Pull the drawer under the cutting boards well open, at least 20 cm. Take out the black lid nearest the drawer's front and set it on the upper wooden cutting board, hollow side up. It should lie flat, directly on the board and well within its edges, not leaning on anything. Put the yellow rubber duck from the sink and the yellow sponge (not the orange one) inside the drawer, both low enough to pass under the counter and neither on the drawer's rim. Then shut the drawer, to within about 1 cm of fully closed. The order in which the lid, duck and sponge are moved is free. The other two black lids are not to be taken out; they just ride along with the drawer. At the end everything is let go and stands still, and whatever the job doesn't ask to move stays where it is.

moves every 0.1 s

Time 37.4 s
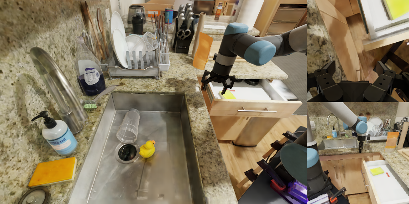C543 R573616393497600498592502462078

R436500454499522501500
R436500454499522501500
R435500455499523501500
R436500455498523501500
R435500455498523501500
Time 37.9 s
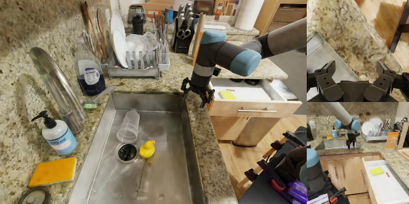C543 R543616372495600497573502431078

R436500455499522501500
R435500455499523501500
R435500455499523501505
R435500455498523502505
R436502455499523501505
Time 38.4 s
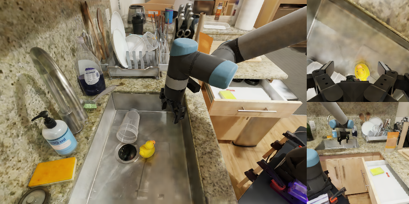C543 R514616351492600497543501410082

R436504456499523501500
R450526466499517501500
R463547476499511501500
R482553489499505500500
R490545495
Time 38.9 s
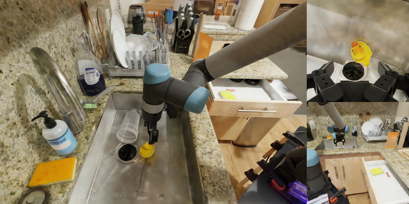C543 R495631339491600498524500403083

R498524499
R500511499
hold
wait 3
R499512494500491500500
R498524489500482500500
